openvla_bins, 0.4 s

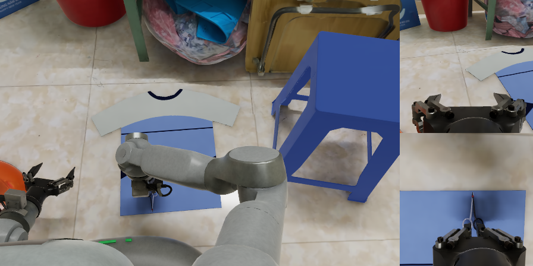R -154 190 1191, 1 44 90, -100 8 -3, 9. L -417 97 1098, 10 -49 86, 99 12 -4, 97. Camera 1167, 0 -44 -90

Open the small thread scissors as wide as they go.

127 128 127 128 127 128 110 128 128 128 128 128 128 255
